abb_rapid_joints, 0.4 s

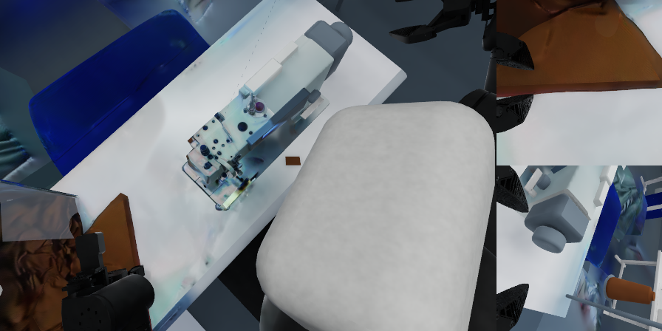R joints 19 -22 -66 -110 4 28 96, 272 -550 239, 71 40 -58, 49 -87 0, 92. L joints 5 41 -14 -121 -37 87 -73, 313 356 25, 12 -8 -99, -56 -83 0, 33. Camera 161 56 872, 15 -15 -98, -71 -70 0
T_ROB_R: MoveAbsJ [18.9,-22.5,-66.1,-109.7,3.8,28.0,96.2], vmax, fine, tool0;
T_ROB_R: g_MoveTo 92.4;
T_ROB_L: MoveAbsJ [5.0,40.8,-13.8,-121.3,-36.8,87.1,-73.0], vmax, fine, tool0;
T_ROB_L: g_MoveTo 32.9;

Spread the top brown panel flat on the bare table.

T_ROB_L: MoveAbsJ [5.6,38.8,-12.9,-119.7,-40.1,84.8,-74.7], vmax, fine, tool0;
T_ROB_L: g_MoveTo 32.3;
